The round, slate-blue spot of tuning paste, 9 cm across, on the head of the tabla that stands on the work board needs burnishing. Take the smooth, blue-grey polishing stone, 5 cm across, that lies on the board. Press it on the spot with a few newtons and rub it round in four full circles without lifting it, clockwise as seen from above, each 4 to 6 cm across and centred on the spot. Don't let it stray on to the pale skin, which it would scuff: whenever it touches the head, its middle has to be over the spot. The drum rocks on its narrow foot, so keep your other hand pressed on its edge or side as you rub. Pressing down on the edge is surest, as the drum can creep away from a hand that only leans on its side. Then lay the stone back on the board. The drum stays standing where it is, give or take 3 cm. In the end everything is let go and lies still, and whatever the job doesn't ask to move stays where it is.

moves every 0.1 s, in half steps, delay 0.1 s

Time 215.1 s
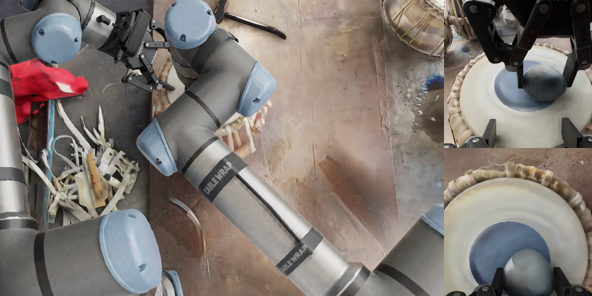C575 R487764353501600504466504406055 L477765362575562477466506406070

R505500493
R505500493
R503500494
R503500495
hold
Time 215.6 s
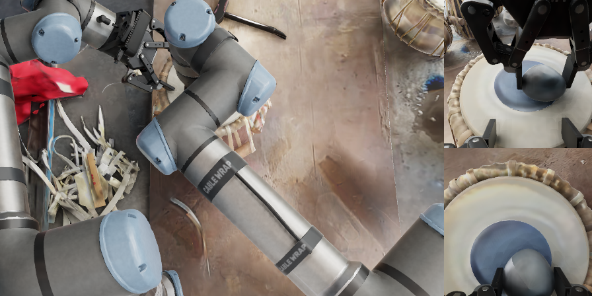C575 R487764353501600504466504406055 L477765362575562477466506406070

hold
hold
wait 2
R503492508500500500460
R508484513500500500460
R519482534500500500460
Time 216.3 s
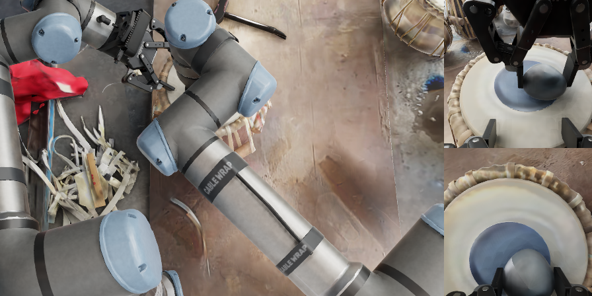C575 R487764352502600504466504406055 L477765362575562477466506406070

R529484552
R535492560
R535500562
R527502547
R517504532
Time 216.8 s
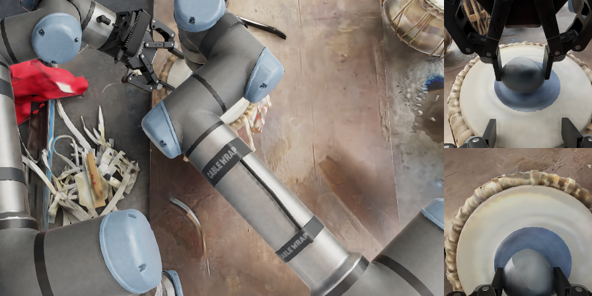C575 R491762358502600504466504406054 L477765362575562477466506406070

R509502521
R504502512
R501500508
R501500506
hold
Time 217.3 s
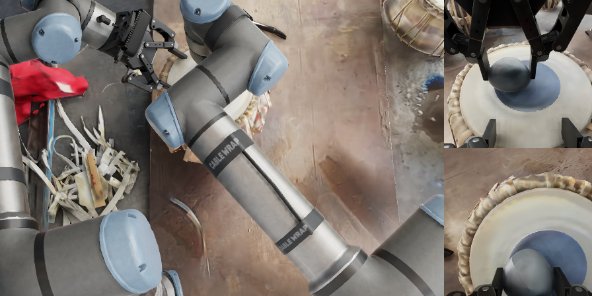C575 R493762362502600504466504406054 L477765362575562477466506406070

hold
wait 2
R496502503
R494504503
R494504503500500500514
R496504503
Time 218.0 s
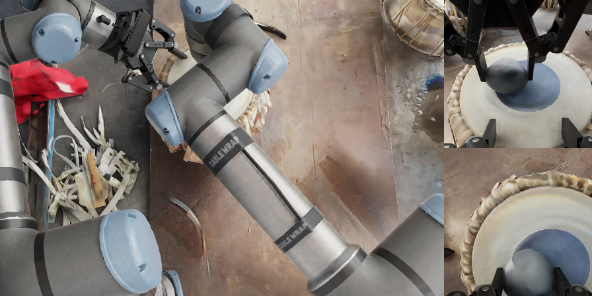C575 R493762362502600504466504406054 L477765362575562477466506406070

R496502501
hold
hold
R500500498500500500487
R500500498500500500486
